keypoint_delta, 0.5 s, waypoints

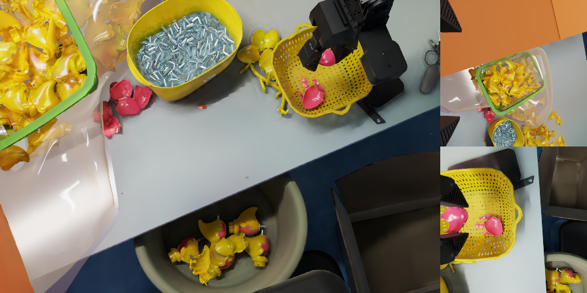R 182 895 384, 0 100 1, -94 0 -34, 37. L -385 502 96, -3 84 55, 100 -2 9, 108. Camera 1026, 0 97 24, 100 0 0

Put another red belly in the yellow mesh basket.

R501500501518500506479499492
